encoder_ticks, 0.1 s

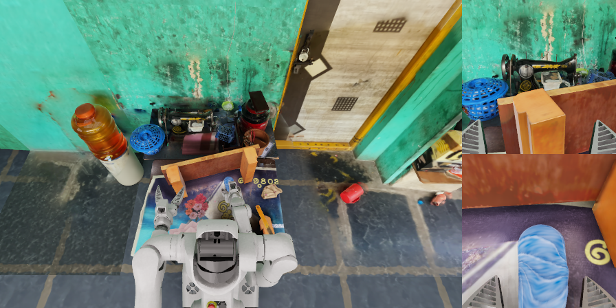R joints -70 8 -21 -125 -12 -69 -5, 454 -58 24, 62 10 -78, 17 -99 1, 90. L joints 127 -3 -8 -164 -4 16 -5, 350 257 287, 95 -1 -32, -2 -100 -2, 118. Camera -163 -19 1507, 51 -3 -86, -1 -100 3
1246,2140,1813,620,1916,1268,1990,90,3493,2019,1952,181,1998,2229,1986,118

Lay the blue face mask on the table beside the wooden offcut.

1253,2141,1821,634,1921,1279,1992,92,3493,2019,1952,181,1998,2229,1986,118
